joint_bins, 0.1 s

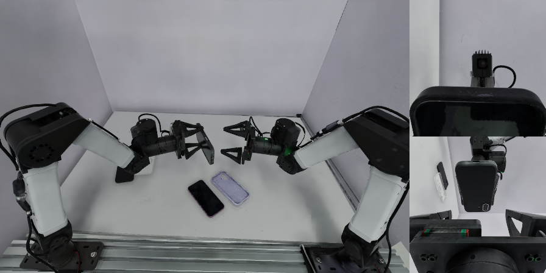R joints 32 103 41 61 -48 90, 302 -63 207, 16 99 -1, 2 1 100, 99. L joints -39 107 45 61 30 -90, 322 30 204, 36 -93 -2, 1 -1 100, 75. Camera -198 11 652, 76 0 -65, 1 -100 2

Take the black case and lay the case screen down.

128 128 128 129 128 128 255 128 128 128 128 128 128 130
